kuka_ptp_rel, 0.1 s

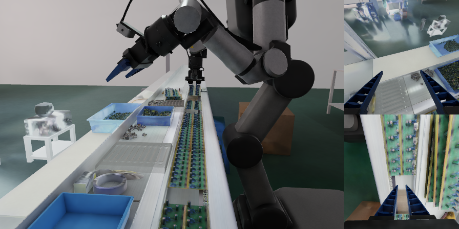R joints 8 -72 3 -81 106 -67 -10, 219 -553 41, 0 0 -100, 100 -1 0, 21. L joints -6 17 29 -124 -135 -80 -67, 439 315 228, 78 -22 -59, -27 -96 0, 101. Camera 203 1094 311, 9 -97 -24, -100 -10 0

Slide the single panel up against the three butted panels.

R: PTP_REL {A1 -0.15, A2 0.14, A3 0.17, A4 0.16, A5 0.08, A6 0.06, A7 -0.04}
R: GRIP(20.0)
